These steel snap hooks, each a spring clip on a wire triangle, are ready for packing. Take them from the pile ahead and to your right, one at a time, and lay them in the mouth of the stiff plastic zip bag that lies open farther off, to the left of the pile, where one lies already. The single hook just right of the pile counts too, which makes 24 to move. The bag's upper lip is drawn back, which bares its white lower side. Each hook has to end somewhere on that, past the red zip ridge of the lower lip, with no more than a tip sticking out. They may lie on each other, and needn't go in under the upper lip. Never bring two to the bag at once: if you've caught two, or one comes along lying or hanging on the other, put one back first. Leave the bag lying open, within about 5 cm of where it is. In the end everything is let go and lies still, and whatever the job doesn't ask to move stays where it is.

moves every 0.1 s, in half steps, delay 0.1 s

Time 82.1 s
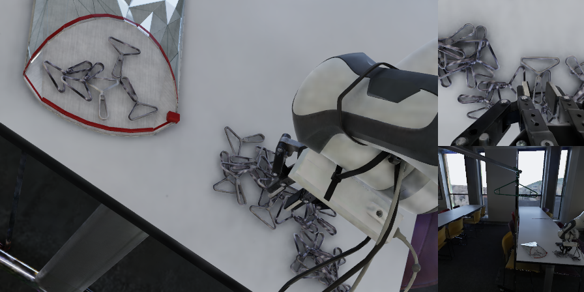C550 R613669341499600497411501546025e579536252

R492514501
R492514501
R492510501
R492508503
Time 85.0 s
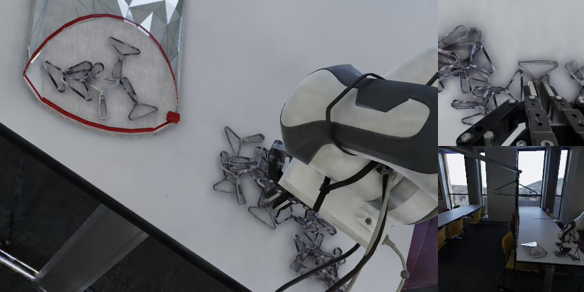C550 R612672341500600500411500545010e579536253

R500500500500500500491
R500500500500500500491
R500500500500500500491
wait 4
R500492500
R500482500
R500464500
R499448498
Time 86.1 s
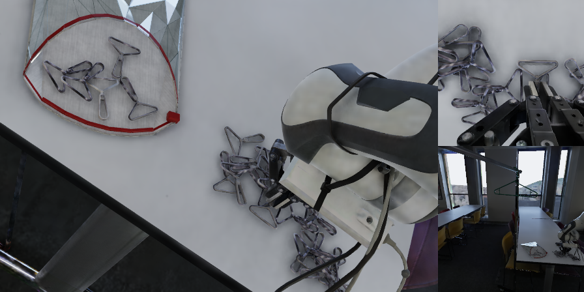C550 R612671342500600500411500545009e579536252

R490434508
R481424517
R471434532
R465448540
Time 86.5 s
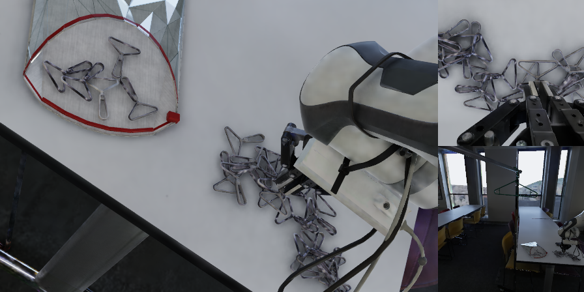C550 R611662344499600501411498545009e578532250

R467466544
R474480541494502496491
R483488536494504496491
R491494533496504495491
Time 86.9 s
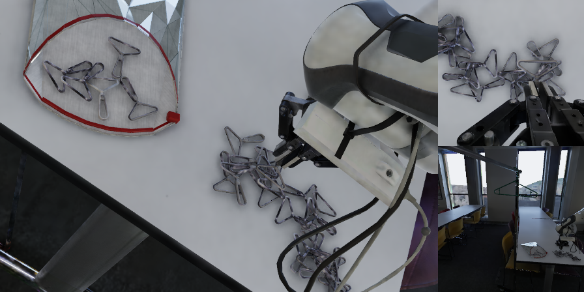C550 R605655348497600501410497544009e576530249

R496500531496502495491
R499504528496502495491
R499506528495502493491
R497506529495502493491
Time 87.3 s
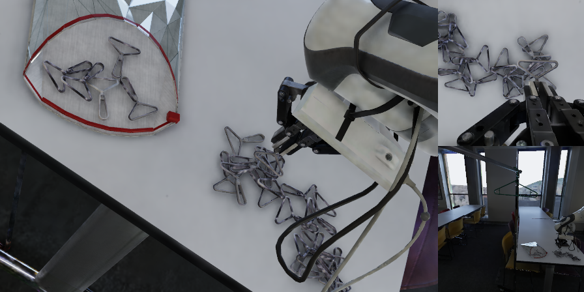C550 R603652351497600502411497545009e576531249

R496506529495502493491
R499510526495502493491
R503512520495502493491
R508514516495502493491
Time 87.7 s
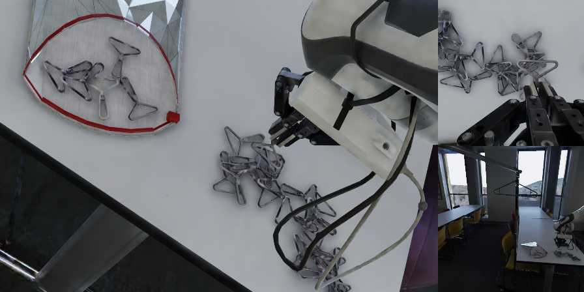C550 R601651353497600501411497545009e575531250

R509516514495502493491
R509514514495502493491
R509514514495502493491
R507512514498502494491
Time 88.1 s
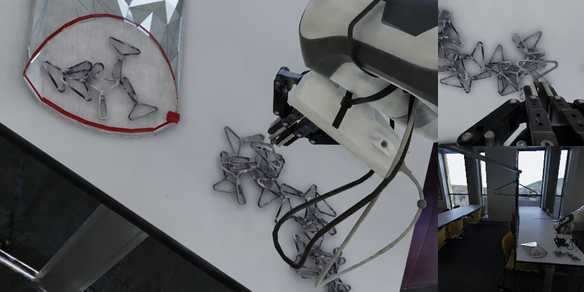C550 R601651353497600501411497545009e575532250

R506508511
R505504507
R505500502
R504496499
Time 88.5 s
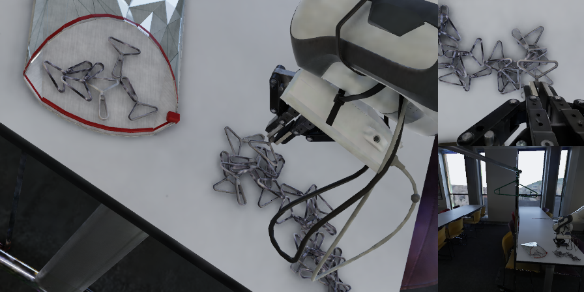C550 R602653355500600500411500546009e575534252

R501496497
R501496496
R499498496
R498498494
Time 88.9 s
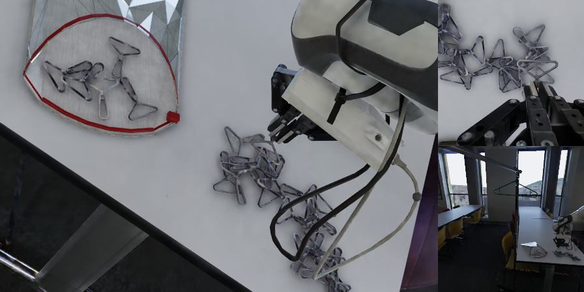C550 R602653355500600500411500546009e575534252

R498498494
R498498494
R499498496
R498498494
R482500496501510502491
R467502497501522502491
R448504497503536501491
R435504498505544502491
R430506500507550502491
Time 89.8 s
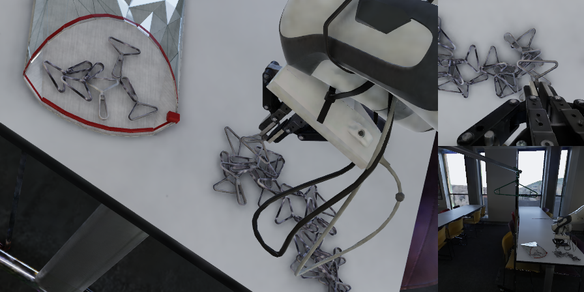C550 R599654355500600499415501553009e573534252

R428504500510552503491
R430504502510554503491
R431504503510554505491
R434504505510554505491
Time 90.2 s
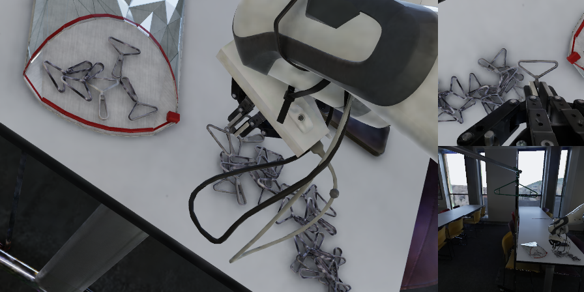C550 R587655355501600501433500574009e567534252

R434504506510554505491
R436506510510554505491
R434506513509554507491
R437508518509554507491
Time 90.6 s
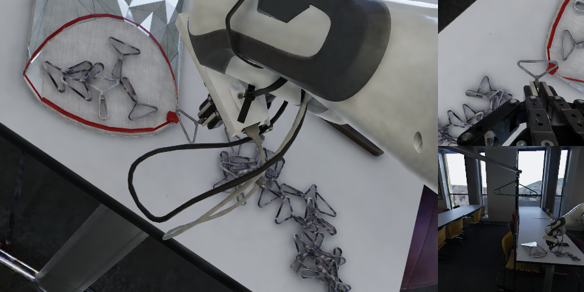C550 R577657356501600503455497589009e561533252

R438512522509556507491
R441526532510550505491
R442542540508544506491
R460566548508530504491
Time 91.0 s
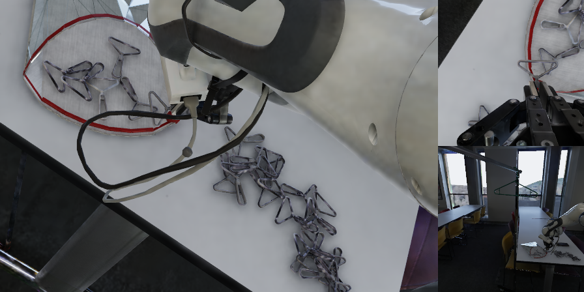C550 R567657358500600506479495598009e556534252

R477584555507518502491
R496576559507510502491
R502564559505508502491
R503544550506506504491
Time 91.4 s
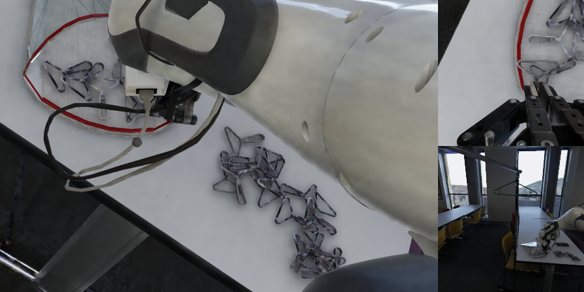C550 R562666361501600506487494599009e553540256

R501528540506504504491
R500518530504504505491
R498514524504504505491
R497512522504504505514
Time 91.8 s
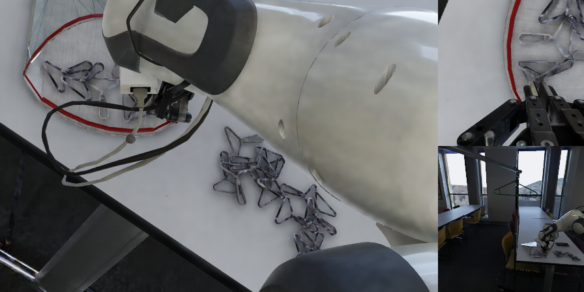C550 R563669364501600507488493599009e553545258

R496510518504504505510
R496510518504504505510
R497510516504504505500
R498496513
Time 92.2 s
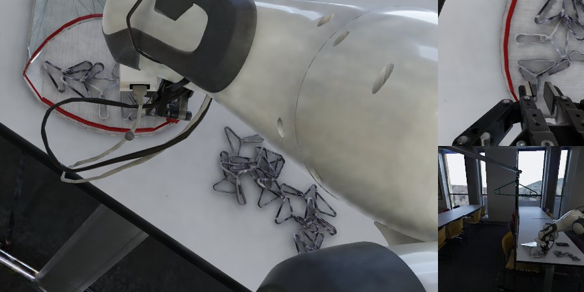C550 R563669365501600507489493599020e553545258

R499482509
R502456493
R504434475501504504500
R522434450499514504506
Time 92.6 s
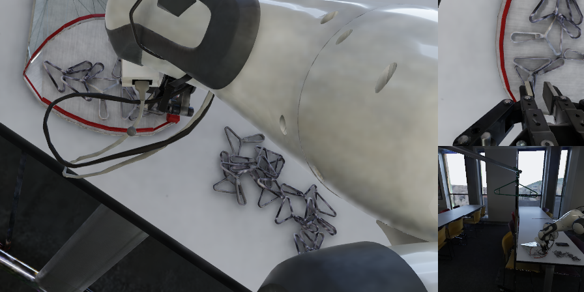C550 R563667366501600509489491599019e554544258

R540442426498524505506
R551454410496530506500
R558470407496532506505
R561478408496534508505
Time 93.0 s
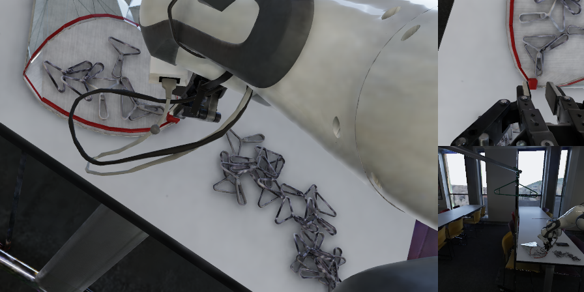C550 R570659360501600508500492600026e555537253

R563484414498534507500
R541488436500526506500
R545490441502526506505
R550492444502528506505
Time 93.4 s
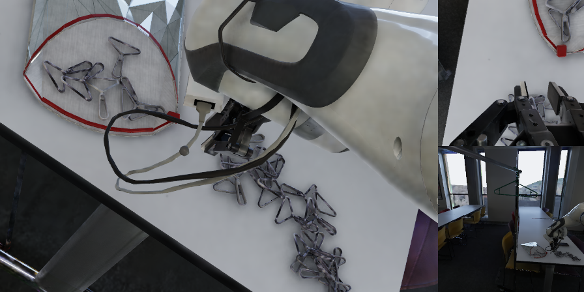C550 R580658350501600505515495599031e557531249

R561492440501532504500
R546492452501524504500
R549490453504526505506
R553490451504528505506
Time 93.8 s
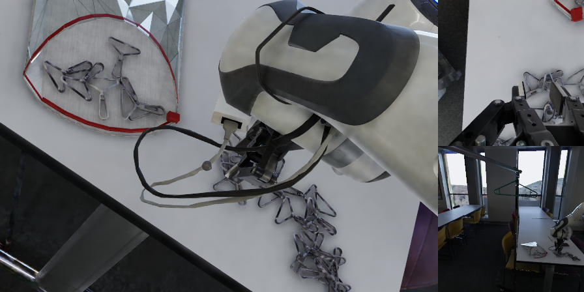C550 R590658343501600503528497596036e559528247

R563492444502532506500
R548492455503524503500
R550492455503526503505
R552492454503528503505
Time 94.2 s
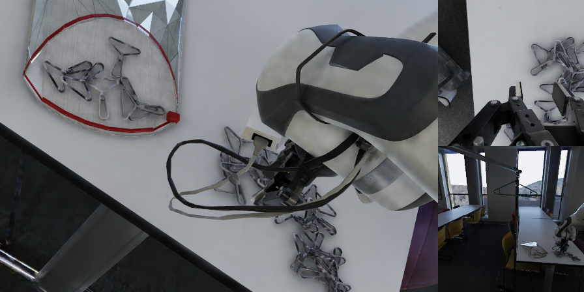C550 R599658336501600502541498591042e562526246

R562492448504532505500
R547492458504524505500
R550492457504526505506
R554492455503528503506
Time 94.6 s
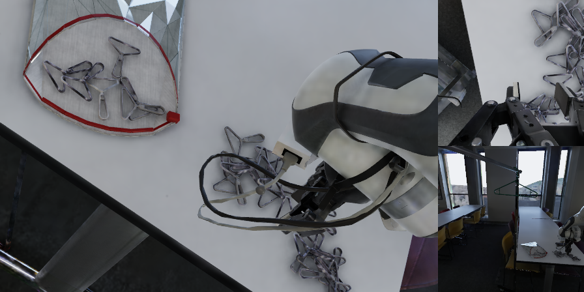C550 R609658330501600501553499585047e565525245

R563492450503532503500
R545492460503524503500
R547492460503526503505
R548492457503528503505
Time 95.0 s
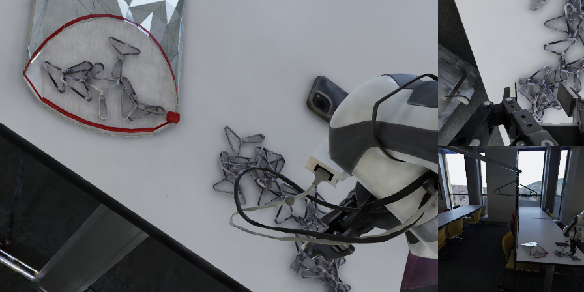C550 R619658324501600500563499577053e567524244

R552494456503528503500
R542494462503522503500
R535492468503520503505
R529492473503518503505
